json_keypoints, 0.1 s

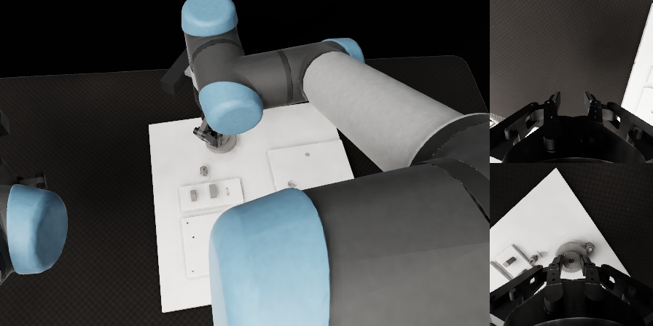R 631 35 54, 0 0 -100, 88 -48 0, 31. L 422 331 141, 0 0 -100, 28 -96 0, 42. Camera 153 -8 760, 50 0 -87, -1 -100 0
{"right": {"points": [631.2, 35.3, 174.3, 608.4, 47.0, 54.3, 653.4, 22.6, 54.3]}, "left": {"points": [422.0, 331.2, 260.9, 430.6, 301.2, 140.9, 412.9, 360.9, 140.9]}}

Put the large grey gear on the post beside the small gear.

{"right": {"points": [631.3, 35.5, 172.1, 622.1, 39.6, 52.1, 639.7, 30.1, 52.1]}, "left": {"points": [421.9, 331.2, 260.9, 430.6, 301.2, 140.9, 412.8, 361.0, 140.9]}}
